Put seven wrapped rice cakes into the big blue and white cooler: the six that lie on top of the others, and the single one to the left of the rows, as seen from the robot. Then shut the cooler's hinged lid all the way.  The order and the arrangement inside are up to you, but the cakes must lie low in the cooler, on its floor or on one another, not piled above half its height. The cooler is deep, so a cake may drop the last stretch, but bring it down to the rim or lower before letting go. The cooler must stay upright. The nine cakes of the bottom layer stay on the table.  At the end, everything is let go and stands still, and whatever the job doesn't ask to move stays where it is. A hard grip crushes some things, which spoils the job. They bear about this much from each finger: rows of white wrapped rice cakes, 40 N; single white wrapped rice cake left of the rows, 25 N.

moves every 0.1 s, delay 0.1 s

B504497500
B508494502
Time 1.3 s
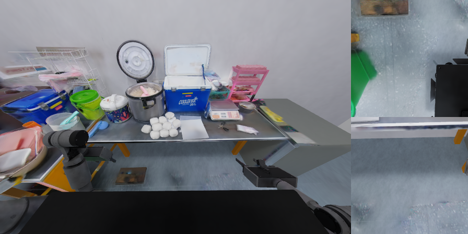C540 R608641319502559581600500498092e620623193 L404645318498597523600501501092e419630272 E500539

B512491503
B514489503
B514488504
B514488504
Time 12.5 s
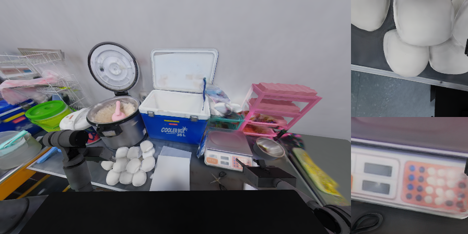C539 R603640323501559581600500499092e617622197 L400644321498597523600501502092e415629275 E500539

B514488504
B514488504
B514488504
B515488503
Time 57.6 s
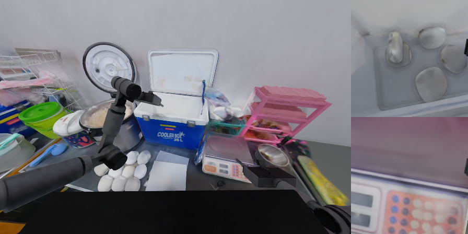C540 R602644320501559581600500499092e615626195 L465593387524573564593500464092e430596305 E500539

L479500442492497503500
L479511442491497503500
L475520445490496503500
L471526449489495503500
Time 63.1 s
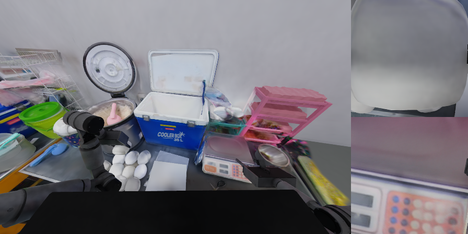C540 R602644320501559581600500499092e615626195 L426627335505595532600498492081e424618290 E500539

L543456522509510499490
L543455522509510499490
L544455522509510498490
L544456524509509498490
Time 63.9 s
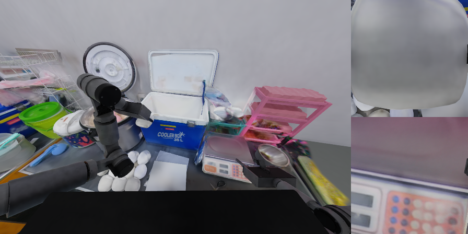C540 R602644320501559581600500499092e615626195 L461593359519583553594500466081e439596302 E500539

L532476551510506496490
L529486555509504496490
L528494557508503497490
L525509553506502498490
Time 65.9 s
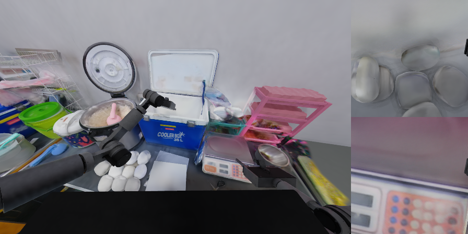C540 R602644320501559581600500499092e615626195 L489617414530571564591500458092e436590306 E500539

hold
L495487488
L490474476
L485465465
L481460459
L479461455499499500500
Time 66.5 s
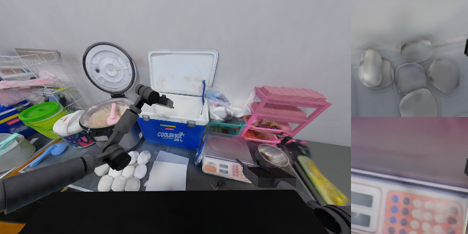C540 R602644320501559581600500499092e615626195 L484602400530570564591500458092e435594304 E500539

L478464452498499500500
L475477447495499502500
L473488443494498503500
L472502443492497503500
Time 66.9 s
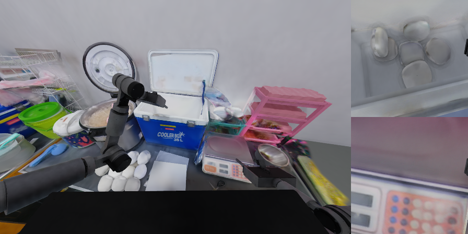C540 R602644320501559581600500499092e615626195 L473591378527575561592500460092e436596303 E500539

L471514443491496504500
L469525448491497504500
L468532453491498504500
L467542462492499503500
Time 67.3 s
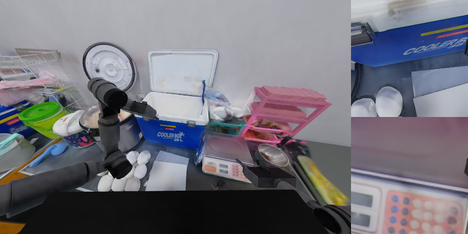C540 R602644320501559581600500499092e615626195 L460600355520583552593500464092e435603299 E500539

L467548469493500503500
L467553475494501503500
L468555478495501502500
L467556479495501502500
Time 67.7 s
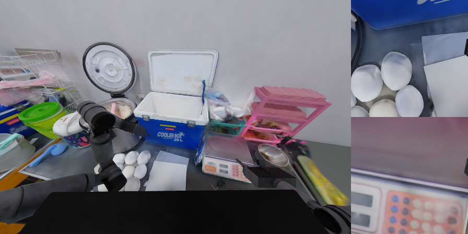C540 R602644320501559581600500499092e615626195 L446622344518588544593500463092e426618289 E500539

L466555480494501503500e464536465
L462552479494501503500
L459549478495502502500
L455543478495502502500
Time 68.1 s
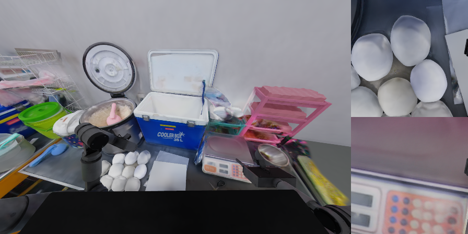C540 R602644320501559581600500499092e615626195 L431644335515592537592500461092e412631274 E500539

L451539477494501503500
L447533478495501503500
L444529479495501502500
L441524484495501502500e471502477
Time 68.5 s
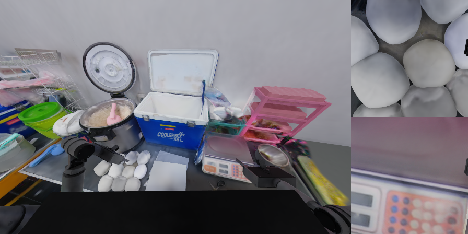C540 R602644320501559581600500499092e615626195 L409658326513595530591500459092e397637261 E500539

L439522489494501502500e472498483
L438518498494501502500
L437515505495501502500
L445510510496501502500
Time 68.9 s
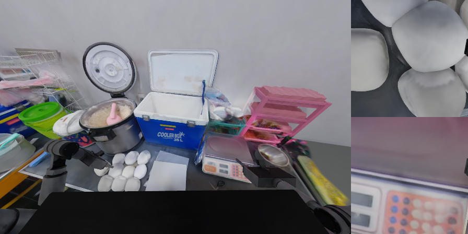C540 R602644320501559581600500499092e615626195 L383667324511597521590499457092e384635256 E500539

L454507512497501502500
L475503508
L493500503
hold
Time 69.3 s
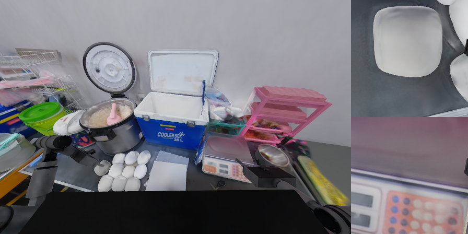C540 R602644320501559581600500499092e615626195 L371669327509598518590500456092e376632256 E500539

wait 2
L499513498
L498526497501499500500
L499527496
L500522497
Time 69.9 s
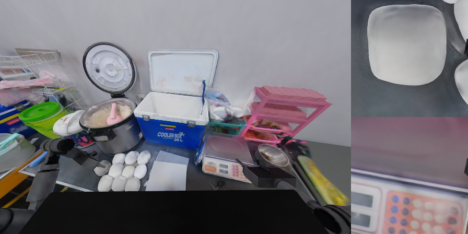C540 R602644320501559581600500499092e615626195 L371677326509598519590500457092e377634253 E500539

L500519498
L500517499
L500516500
L500517500
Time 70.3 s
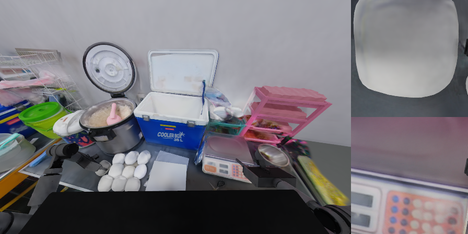C540 R602644320501559581600500499092e615626195 L370684326509598520590500457092e379635249 E500539

L500510499500500500494
L500502499500500500494
L500500500500500500488
L500500500500500500488
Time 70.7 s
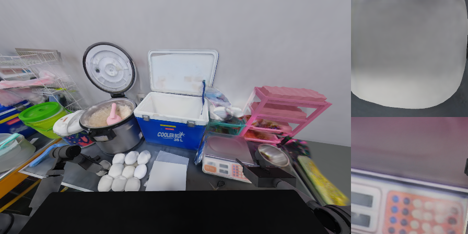C540 R602644320501559581600500499092e615626195 L370686326509598519590500457084e379635248 E500539

L500500500500500500488
L500500500500500500488
L500500500500500500488
L500499500500500500494
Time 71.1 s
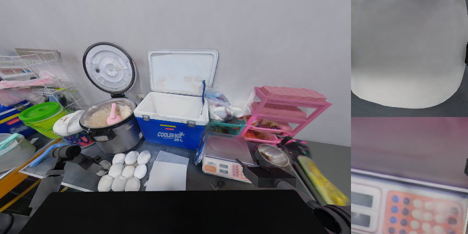C540 R602644320501559581600500499092e615626195 L370686326509598519590500457080e379635248 E500539

L500499500500500500494
L500500500500500500494
L500500500499500500504
hold
hold
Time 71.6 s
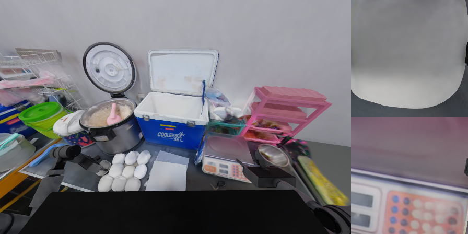C540 R602644320501559581600500499092e615626195 L370686326509598519590500457080e379635249 E500539

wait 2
L500483500
L500465500
L511457498
L521457494
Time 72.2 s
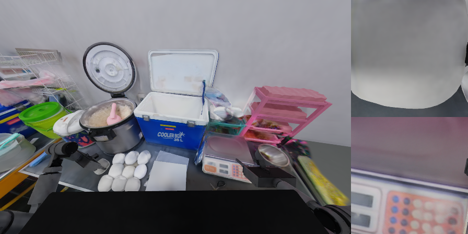C540 R602644320501559581600500499092e615626195 L373673325509598519590500457080e380634254 E500539

L536460489499499501500
L548462485
L552462487
L552460490500499500500
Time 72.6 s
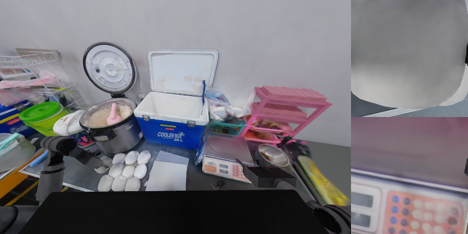C540 R602644320501559581600500499092e615626195 L391659320508598517591500458080e388634263 E500539

L551458499502499499500
L551457507504500498500
L549457515506499498500
L548456521507499498500
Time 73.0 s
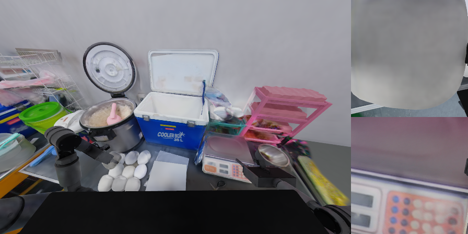C540 R602644320501559581600500499092e615626195 L412641322510597522592500460080e403628279 E500539

L547456525507500497500
L546456526508500496500
L545457526508499496500
L545457526508499497500
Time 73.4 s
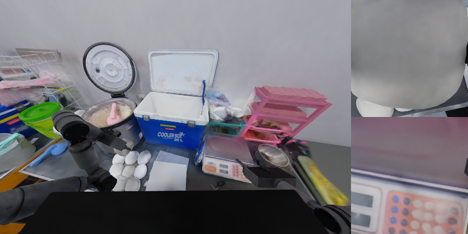C540 R602644320501559581600500499092e615626195 L431623333514594532592500461080e418617292 E500539

L546456526508499497500
L546456526508499497500
L546457527508500497500e520467517
L545457528508500496500e516468515
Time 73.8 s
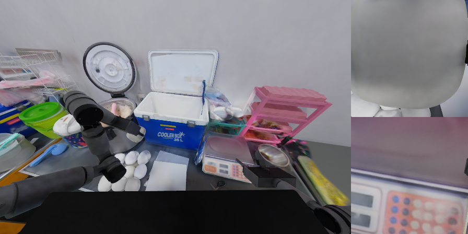C540 R602644320501559581600500499092e615626195 L450606344517589543593500463080e430604300 E500539

L543461534509501496500
L543464539509501496500
L540470546509502496500
L537474550509503496500
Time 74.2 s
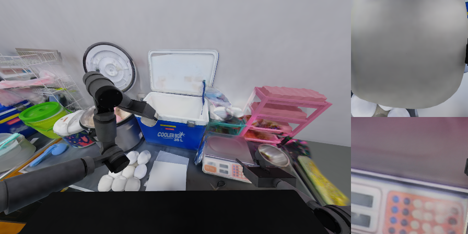C540 R602644320501559581600500499092e615626195 L469591360523581553592500461080e434594305 E500539

L533483554509503496500
L532489557509503496500
L529504554507503497500
L527516551505502498500
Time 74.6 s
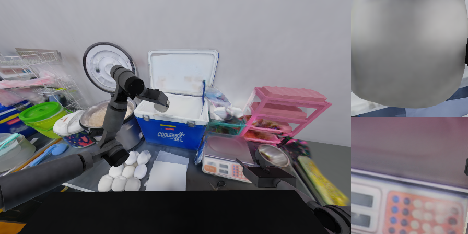C540 R602644320501559581600500499092e615626195 L482587384530573562590500456080e433589307 E500539

L523530544503501499500
L520538538
L518543535
L516545533
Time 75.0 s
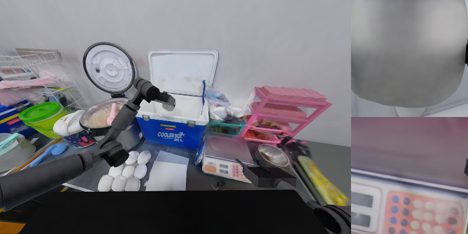C540 R602644320501559581600500499092e615626195 L491604401531572563590500456080e434589307 E500539

L514539528
L513533524
L508516514501500499514
L503502504501500499513
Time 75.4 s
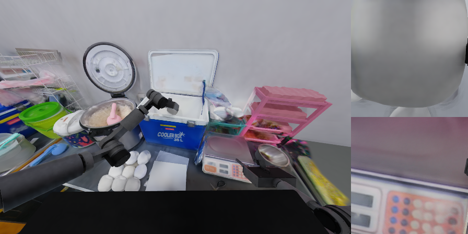C540 R602644320501559581600500499092e615626195 L496618411531571563590500456088e435588307 E500539

L501499500500500500507
hold
hold
hold
